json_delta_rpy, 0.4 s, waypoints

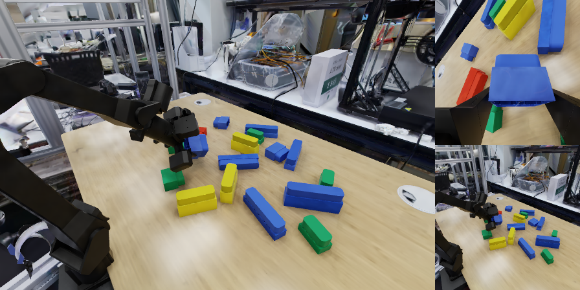R 317 175 74, 67 22 -71, -29 -80 -52, 60. Camera 110 -314 414, 44 71 -55, 84 -55 -4

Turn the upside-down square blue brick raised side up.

{"arm": {"position": {"x": -18.6, "y": -5.1, "z": -13.1}, "rotation": {"roll": -28.2, "pitch": -4.1, "yaw": 24.3}, "grip": 0.63}}
